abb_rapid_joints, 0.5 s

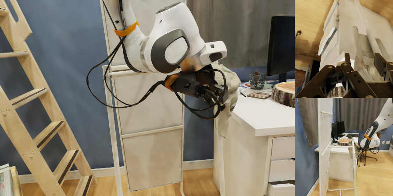R joints -2 25 -4 -129 0 186 5, 660 -67 134, 51 -7 -86, 14 99 1, 45. Camera 130 -415 349, 56 78 -28, 79 -60 -8
MoveAbsJ [-1.6,25.4,-4.1,-128.8,-0.1,185.7,4.9], vmax, fine, tool0;
g_MoveTo 44.5;

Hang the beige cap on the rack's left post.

MoveAbsJ [-2.9,34.7,-3.2,-121.1,-0.2,187.8,5.1], vmax, fine, tool0;
g_MoveTo 44.4;
